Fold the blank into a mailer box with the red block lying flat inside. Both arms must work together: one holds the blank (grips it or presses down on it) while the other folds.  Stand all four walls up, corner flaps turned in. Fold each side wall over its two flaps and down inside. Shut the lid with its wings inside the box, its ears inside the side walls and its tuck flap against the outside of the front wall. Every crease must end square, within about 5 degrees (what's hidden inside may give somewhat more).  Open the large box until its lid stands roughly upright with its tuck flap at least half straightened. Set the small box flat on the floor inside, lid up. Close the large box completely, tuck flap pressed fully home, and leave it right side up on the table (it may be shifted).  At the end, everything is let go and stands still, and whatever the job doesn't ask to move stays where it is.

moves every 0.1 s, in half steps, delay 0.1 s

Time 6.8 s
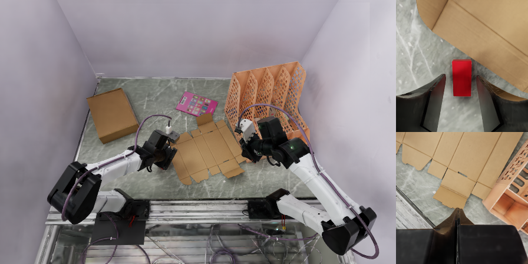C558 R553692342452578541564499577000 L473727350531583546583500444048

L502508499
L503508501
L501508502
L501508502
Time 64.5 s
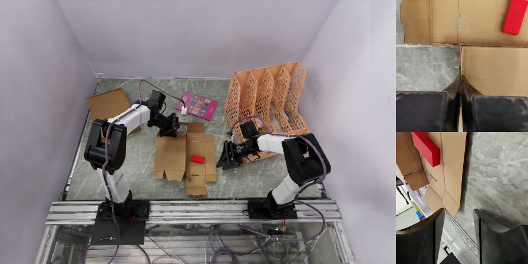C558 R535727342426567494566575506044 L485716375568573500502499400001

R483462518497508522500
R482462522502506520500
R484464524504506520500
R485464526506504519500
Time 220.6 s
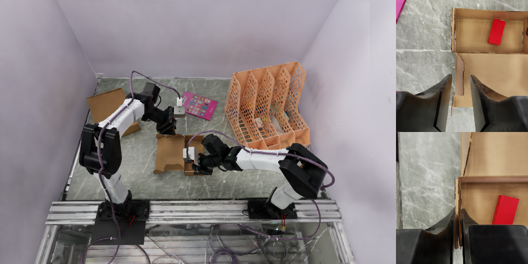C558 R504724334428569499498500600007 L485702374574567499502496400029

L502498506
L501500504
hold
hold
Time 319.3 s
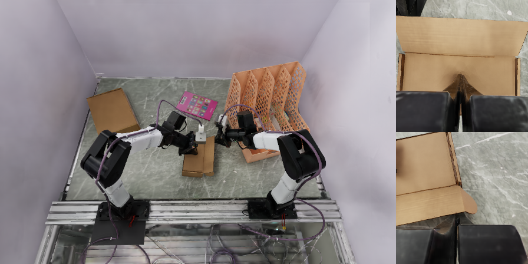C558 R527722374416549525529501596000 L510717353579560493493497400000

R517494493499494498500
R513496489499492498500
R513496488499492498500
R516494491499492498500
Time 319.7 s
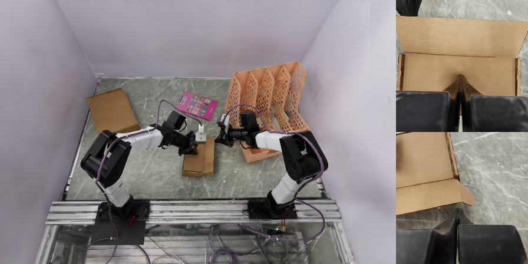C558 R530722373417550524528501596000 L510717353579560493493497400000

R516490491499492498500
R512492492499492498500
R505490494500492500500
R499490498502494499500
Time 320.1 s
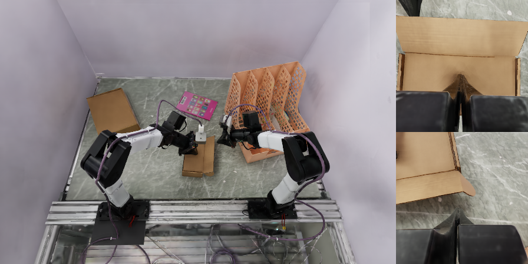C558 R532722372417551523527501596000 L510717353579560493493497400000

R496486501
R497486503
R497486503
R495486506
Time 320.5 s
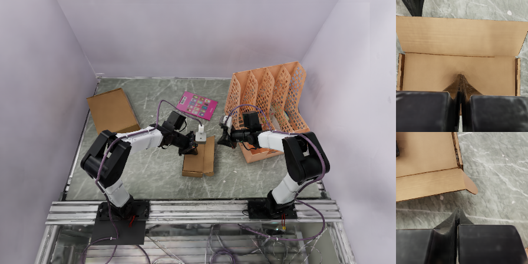C558 R533722371417551522526502597000 L510717353579560493493497400000

R495488506
R497492505
hold
hold
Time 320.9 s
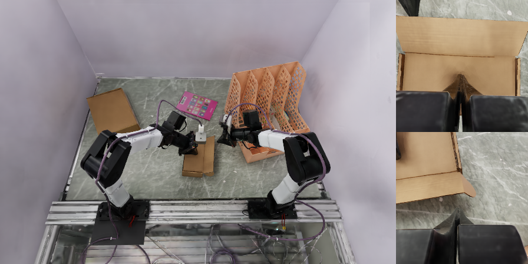C558 R532720372417551521525500597000 L510717353579560493493497400000

R500502506498496501540
R500504513500494500540
R501508516500490500540
R504520513495490497518
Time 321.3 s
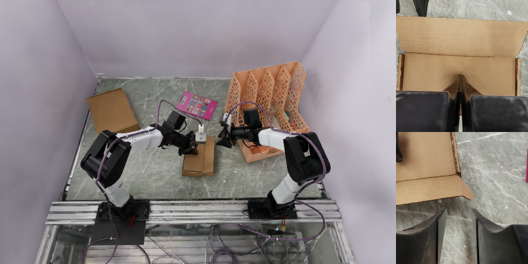C558 R532718374416550521523498597040 L510717353579560493493497400000

R505532509491488497514
R506534506490488495506
R504534507491486497500
R506532505492486496500
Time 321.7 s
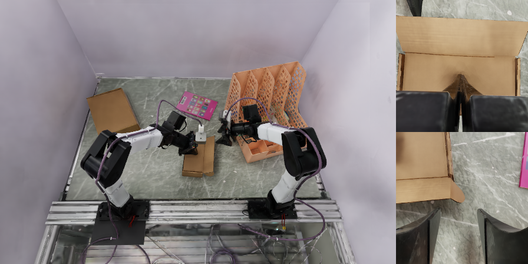C558 R532718377415550517518497598056 L510717353579560493493497400000

R497534499491490497500
R489534493491494497500
R482534489491498497500
R479532492491498499500
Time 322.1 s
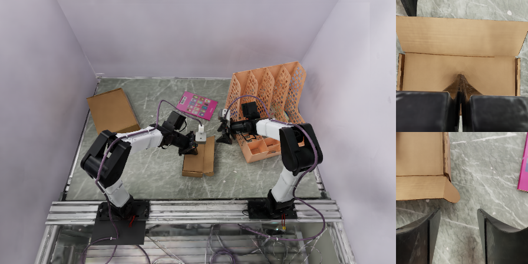C558 R532720379415551513514497599056 L510717353579560493493497400000

R477530495493500498500
R479530498493502498500
R480530502493502498500
R480530502493504498500
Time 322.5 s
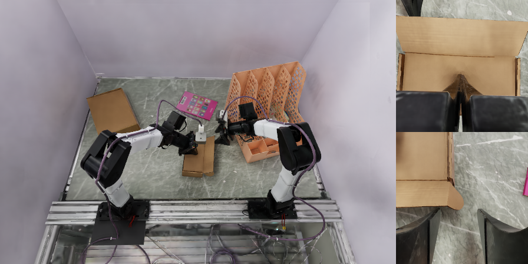C558 R529721378414551511512498599056 L510717353579560493493497400000

R486530502492504496500
R491526505494504495500
R495526506494506495500
R497526505494506495500
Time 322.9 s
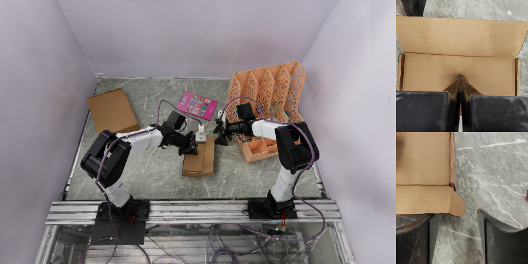C558 R527721378414550510511499599056 L510717353579560493493497400000

R497528505494506495500
R499528503494504495500
R499526503494504495500
R500516500
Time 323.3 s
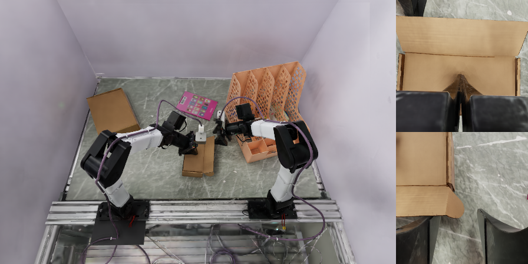C558 R527723378415551510512500599056 L510717353579560493493497400000

R501504502
hold
hold
hold
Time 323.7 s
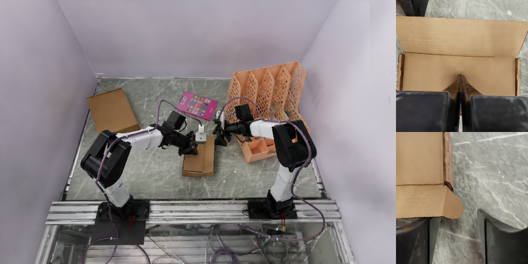C558 R527725378415552511513501599056 L510717353579560493493497400000

hold
R499500496500500500460
R499500496500500500460
R498500492500500500472
R498500488
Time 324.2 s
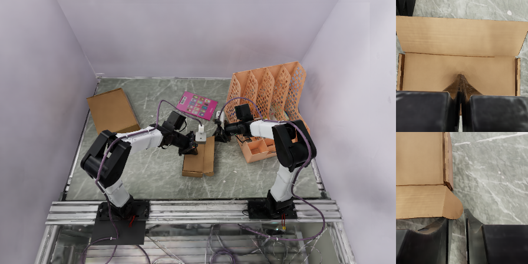C558 R527724379415552511513501599016 L510717353579560493493497400000

R499500484
R500500479
R502498479
R500494481
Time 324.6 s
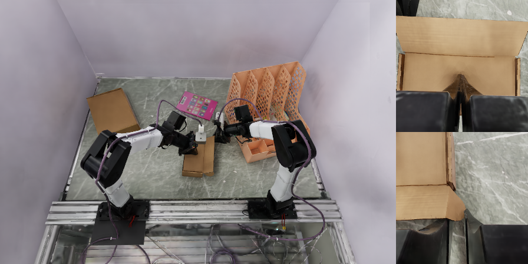C558 R526726377415552510513502599016 L510717353579560493493497400000

R502488487
R501488489
R501488491
R501490491
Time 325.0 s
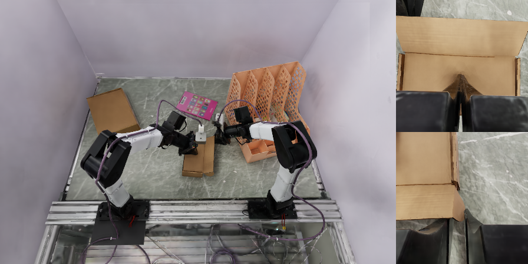C558 R526726376415552510513502599016 L510717353579560493493497400000

R502490493
R502490493
R501490496
R501494496
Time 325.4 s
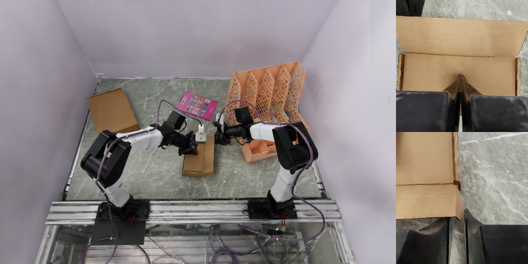C558 R526725375415552510513502599016 L510717353579560493493497400000

hold
R501504497
hold
hold
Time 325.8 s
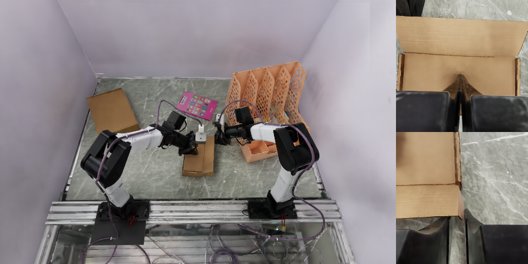C558 R526724375415552511513501599016 L510717353579560493493497400000

hold
R499502498
R499502496
R500502494
R499500492
R500498494
R499496498
R498494501
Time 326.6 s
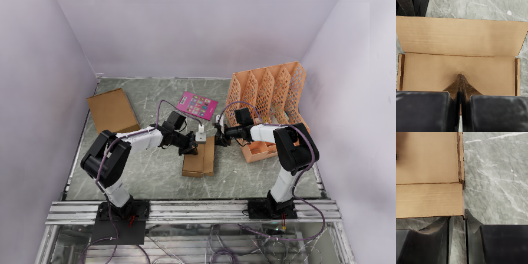C558 R526725373415552510513502599016 L510717353579560493493497400000

R499496503
R500496500
hold
hold
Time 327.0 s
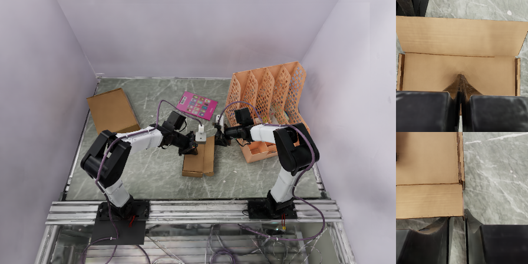C558 R526725373415552511513501599016 L510717353579560493493497400000

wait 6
R504498499
R506496498
R516490497
R526486496
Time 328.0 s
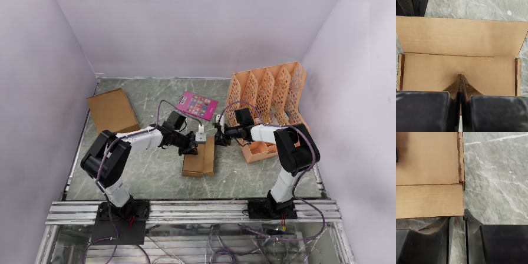C558 R526724374415552511513501599016 L510717353579560493493497400000

R535482491
R545482490
R534488487
R518494484496494501500
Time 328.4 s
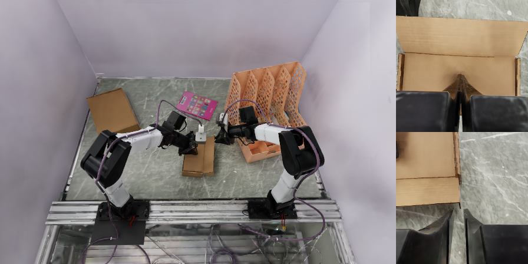C558 R531721374416552514516499599016 L510717353579560493493497400000

R505498484497492503500
R500498487497492503500
R501498489497494503500
R501498489497494503500
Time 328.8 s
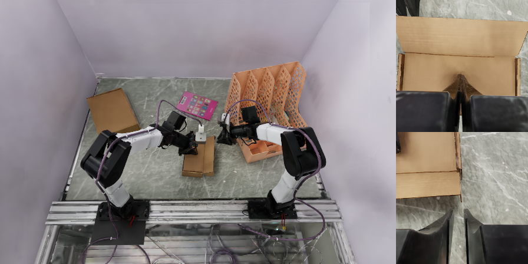C558 R532721373416553513515499599016 L510717353579560493493497400000

R499496492497496503500
R501496497
hold
R499496504
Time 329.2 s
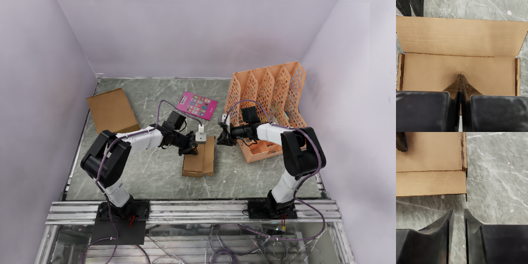C558 R532721372415552510513501599016 L510717353579560493493497400000

R499496504
R497496505
R498496507
R497496505
R497498505
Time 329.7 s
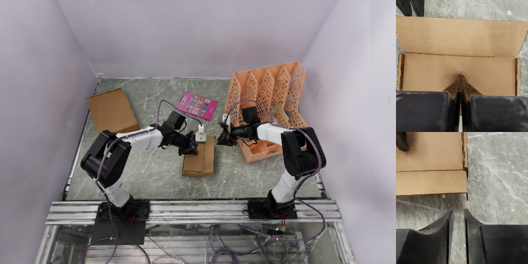C558 R532721372415552510512502599016 L510717353579560493493497400000

R499498504
hold
hold
hold
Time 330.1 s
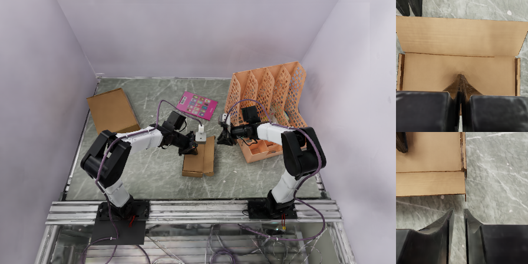C558 R532720372415552510512501599016 L510717353579560493493497400000

hold
hold
R502498480499500498514
R504496459499500496514
R506492439500500494510
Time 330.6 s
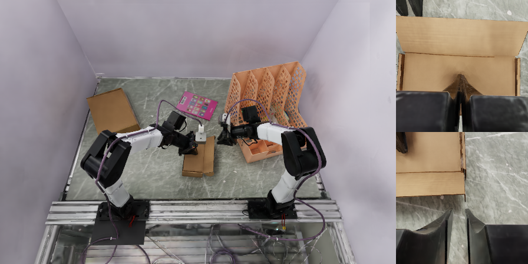C558 R532720372415552510512500599024 L510717353579560493493497400000

R510496426497500490500
R505504410494500487500
R502516401491502484500
R506526412489504485500
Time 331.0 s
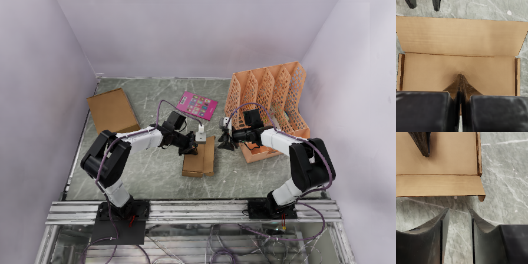C558 R532715364415552511510496599029 L510717353579560493493497400000

R506526414488506483500
R507524416488508483500
R509528424488508483500
R508524418488508483500
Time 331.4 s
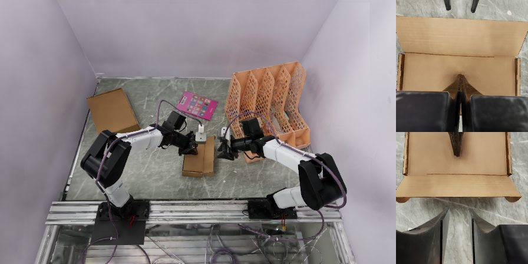C558 R530714351417555509509496600029 L510717353579560493493497400000

R510526426490510482500
R511532423488508481500
R512532433488510483500
R515534447488512483500
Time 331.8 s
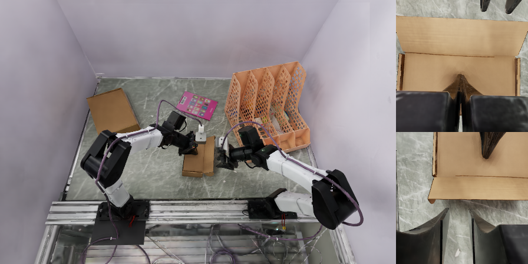C558 R529713341419558508508496600029 L510717353579560493493497400000

R515538455488512483500
R517536467489510485500
R517534474491510486500
R516534476492508488500
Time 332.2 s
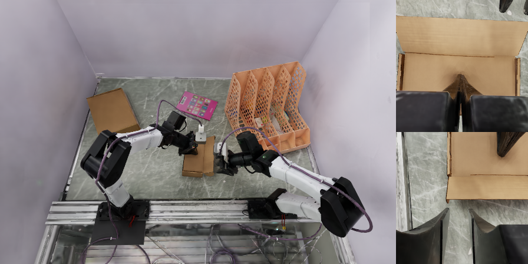C558 R528713335421561508509497600029 L510717353579560493493497400000

R514534472494506487500
R514532472494506489500
R512532473494508489500
R515532474494508489500
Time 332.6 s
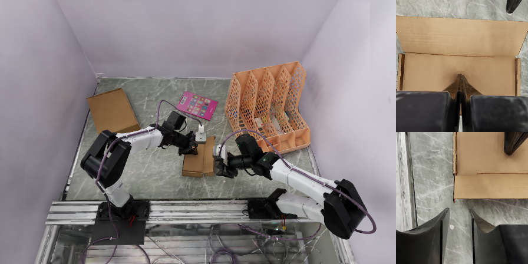C558 R528714332422562508509498600029 L510717353579560493493497400000

R513530481494508489500
R515530489494508489500
R517530493494508489500
R517530493494506489500
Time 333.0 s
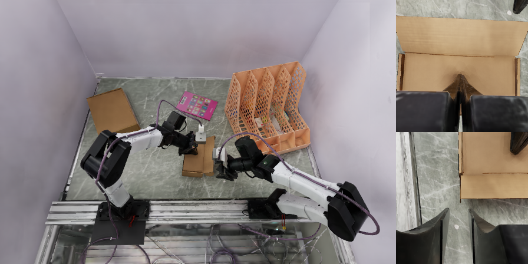C558 R528714330422563509510498600029 L510717353579560493493497400000

R515530493495506491500
R515528493495506491500
R511524494496504493500
R506514498
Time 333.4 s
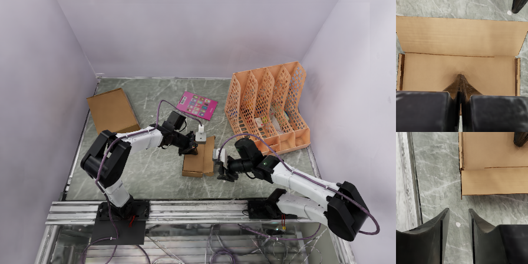C558 R529717329424565509511500599029 L510717353579560493493497400000

R503508501
R502506499
R500504500
hold
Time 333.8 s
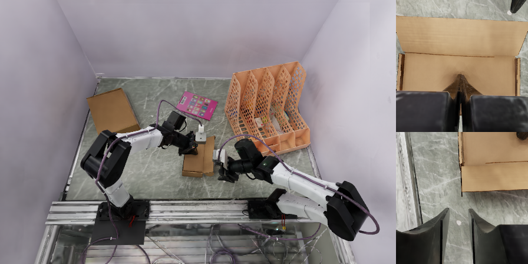C558 R530718329425566509512500599029 L510717353579560493493497400000

hold
hold
R499496503
R499496503
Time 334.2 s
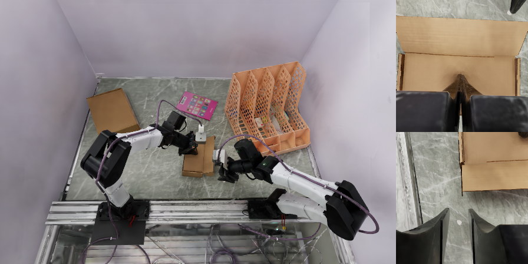C558 R530718328426566509512501599029 L510717353579560493493497400000

R499496503
R498496501
R498496501
R498496501
R498496501
R498496501
R498496501
R498496501
R498496501
R490506501502498506500
R482516504502496512500
R476526503502494518500
R476534503500494521500
R471524507502496518500
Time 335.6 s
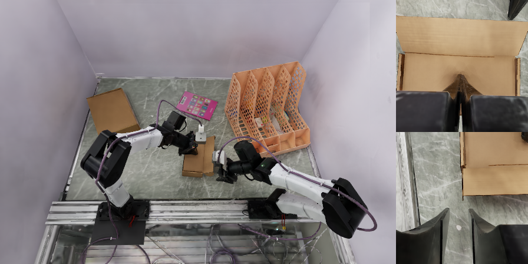C558 R529721328423563507510501599029 L510717353579560493493497400000

R465508515504498518500
R469496516504500513500
R473494515503500510500
R478498511502500506500
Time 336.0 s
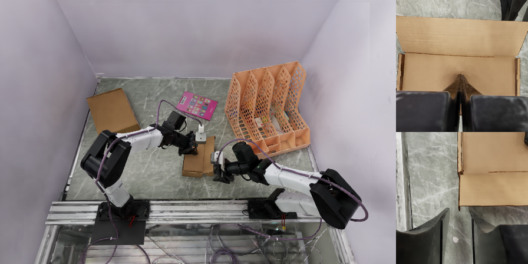C558 R526724330419559507509500600029 L510717353579560493493497400000

R483500507
R487500511
R488494516
R488492516
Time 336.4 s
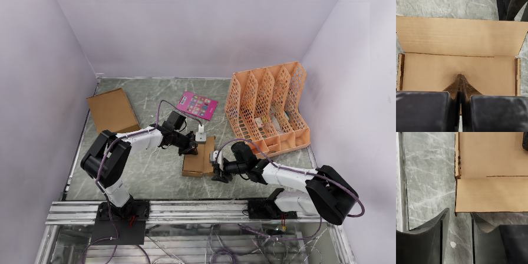C558 R524725331419558507509500600029 L510717353579560493493497400000

R489490518
R488484523
R490484522504502505500
R489486518504500505500
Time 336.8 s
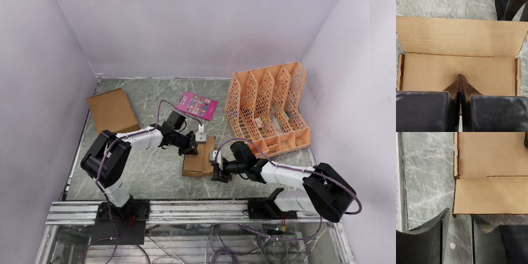C558 R524726331419558506509502600029 L510717353579560493493497400000

R490488514
R492488513
R493488513
R492488513
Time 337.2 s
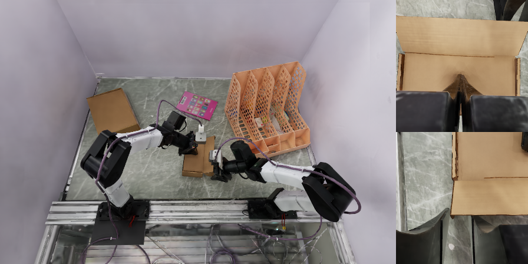C558 R524725332418558506509502600029 L510717353579560493493497400000

R493490511
R494494508
R497498505
hold
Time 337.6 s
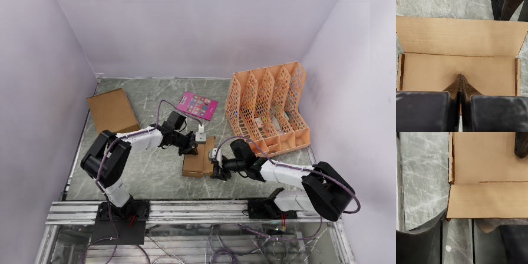C558 R523724333418556507509501600029 L510717353579560493493497400000

hold
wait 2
R499498498504500499500
R501500496510500499500
R501498496514502498500
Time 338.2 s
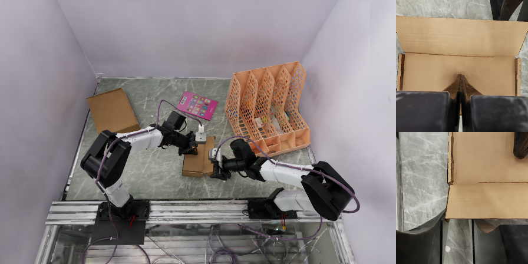C558 R523724333418556507509500600029 L510717353579560493493497400000

R501500497518502498500
R506506498516502497500
R511514496513504496500
R514518498506504494500
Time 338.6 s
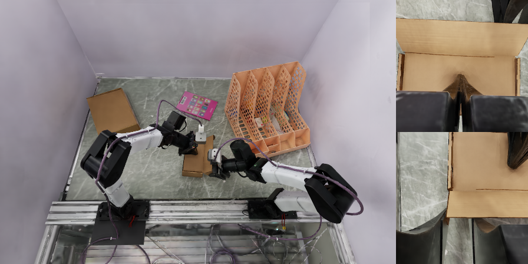C558 R521722334417554511508493599029 L510717353579560493493497400000

R513518496505504494500
R512516498503502495500
R512516498503502495500
R514516498501502496500
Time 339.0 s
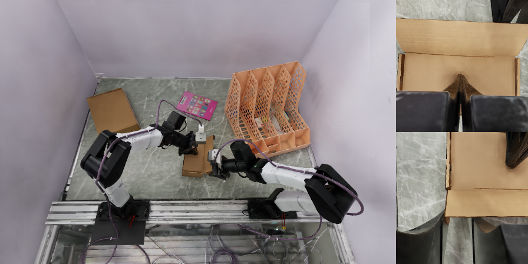C558 R521722335417554512508490599029 L510717353579560493493497400000

R511516494
R511516494
R511516494498504494500
R511516494498504494500
R511516494498504494500
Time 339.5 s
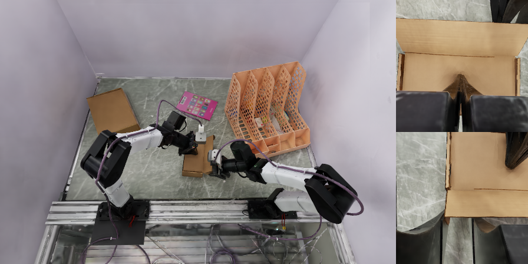C558 R521722335417554512508489599029 L510717353579560493493497400000

R511516494
R509510495
R503504497
hold
